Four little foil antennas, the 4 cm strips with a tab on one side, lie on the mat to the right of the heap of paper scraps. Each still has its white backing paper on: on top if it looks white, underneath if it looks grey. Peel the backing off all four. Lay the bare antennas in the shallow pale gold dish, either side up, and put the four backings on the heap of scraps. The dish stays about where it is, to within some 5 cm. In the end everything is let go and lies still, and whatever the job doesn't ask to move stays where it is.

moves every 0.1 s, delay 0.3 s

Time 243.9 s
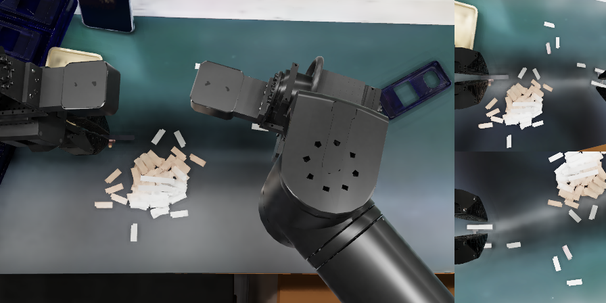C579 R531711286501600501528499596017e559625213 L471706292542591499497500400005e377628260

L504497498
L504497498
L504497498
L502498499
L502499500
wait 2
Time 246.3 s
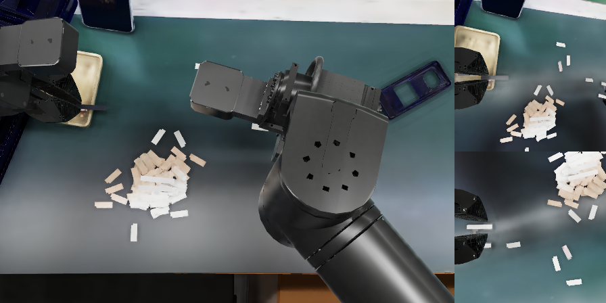C579 R531711286500600501527498596017e559625213 L461705301543590498496500400004e369623262

R500503499 L491503507
R500503499 L492502506
R500504499 L492502506
R500505499 L490503507
R500504499 L491503506
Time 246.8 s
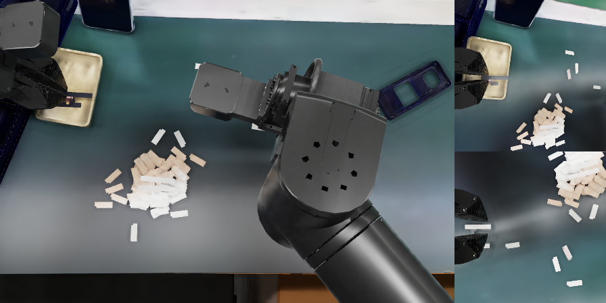C579 R531712286501600502528498596017e559625213 L458706305543590498496500400004e367622262

R500503499 L494506503
L496507501
L498508499
L499506499
R500501500499500500495 L499503499500500501518
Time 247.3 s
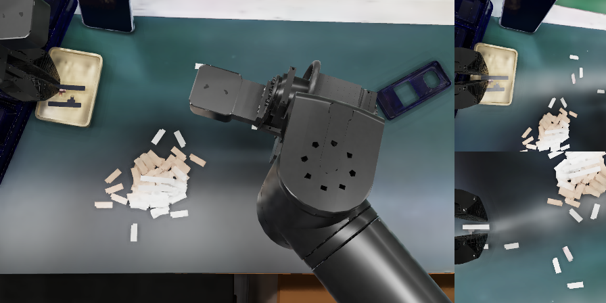C579 R531713286501600501528498596017e558626213 L455707307543590498496500400004e366621262

R500500500499500500495 L499502500500500501518
R500500500500500500492 L500501500501500500514
R500500500500500500493 L499501500501500500505
R500500500500500500494
R501499500500500500495
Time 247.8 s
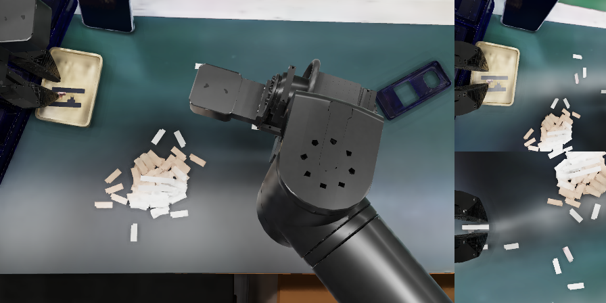C579 R531713286501600501528499596012e558626213 L455709307542591498496500400020e366621262

R501499500500500500495
R500499500500500500495
R500500500500500500496
R500500500500500500505 L500498499500500499500
L500496500500500497500
L501495500499500496500
L500495501499500496500
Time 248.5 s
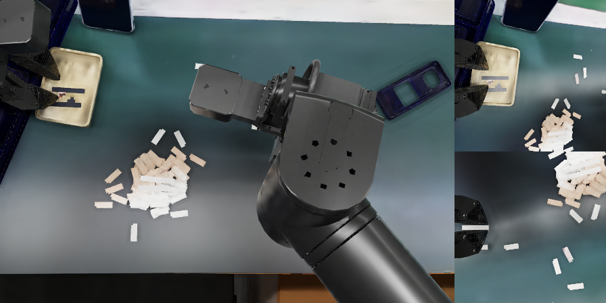C579 R531713286500600501528499596006e558626213 L455709307542591499496500400021e365622261

L500495501500500496500
L499495501500499497500
L501495500500499497500
L502494500500500496500
L500495500500500496500
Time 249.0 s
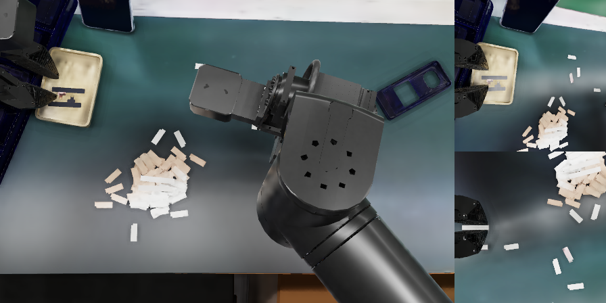C579 R531713286500600501528499596006e558626213 L454707307548588498496500400021e362622260

L499495501499500496500
L500494500499500496500
L500496501
hold
hold
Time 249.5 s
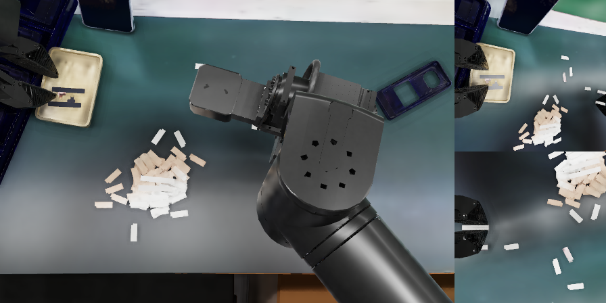C579 R531713286500600501528499596006e558626213 L455704307554584498496500400021e360622258

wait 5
R500496500502497506500 L500494500
R499492499503495513500 L500488500
R504493499502498508500 L499491502
R502496498502500504500 L503497498501499499500
R494498496502498505500 L507500492500499498500
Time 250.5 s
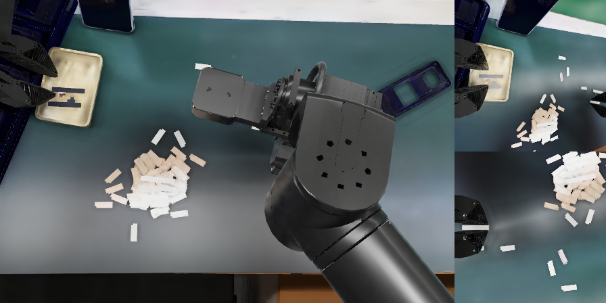C579 R529712286491600503523500597006e560624210 L455702306554584497496499400021e359622258

R494498495501498506500 L509501489500500497500
R496498495501498506500 L509501491500500497500
R496498496501498506500 L509501491500500497500
R497499496501499505500 L509501491500500497500
R497500497501499504500 L510501490500500496500
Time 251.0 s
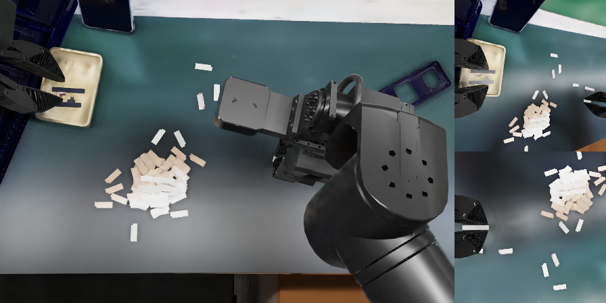C579 R527711284481598505520499598006e562621205 L459701303558582498496500400021e358623256

R497500497501499504500 L511501490500500496500
R497499497500499504500 L511502490500500497500
R497499497500499504500 L511502491500499497500
R497499497501499504500 L512501490500500496500
R497500496501499504500 L511501489500500496500
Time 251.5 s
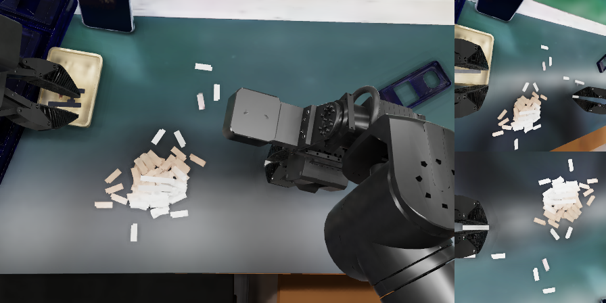C579 R525710283473596506518499598006e563620201 L464701298562578498496500400021e358625253

R498500497 L507501493
R498500498500499503500 L508501493499500497500
R496499498501499504500 L511500493500500496500
R497500497500499504500 L511503491500500496500
R495500497500499505500 L511503491500500497500
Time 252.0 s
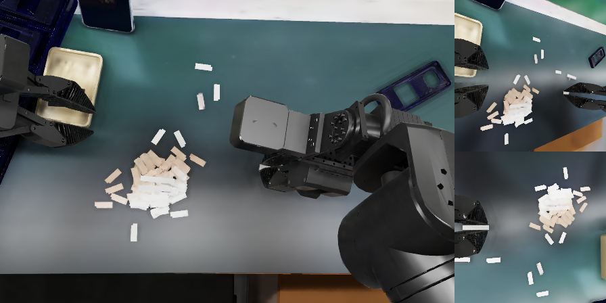C579 R523709282466594506515499599006e563619200 L469701294567574497496500400021e359628251

R495500497500499505500 L511503492500499497500
R496500497501499504500 L511503491500500496500
R496499497501499504500 L511503490499500496500
R497500498 L506503495
R497500499500499503500 L508503495500500497500
